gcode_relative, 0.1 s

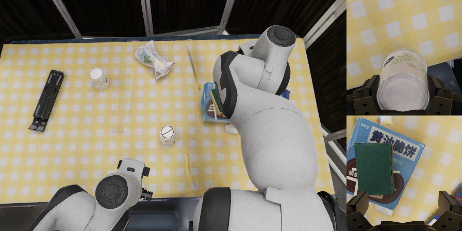R 577 -325 170, 0 0 -100, 39 -92 0, 85. L 202 39 126, 1 0 -100, -19 -98 0, 57. Camera 209 -91 1012, 29 2 -96, 6 -100 0

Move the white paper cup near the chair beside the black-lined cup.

T1 G91 G1 X0.0 Y0.0 Z0.0 A0.0 B0.0 C0.0 S85.0
T2 G91 G1 X0.7 Y0.0 Z2.3 A0.0 B0.0 C0.0 S56.4
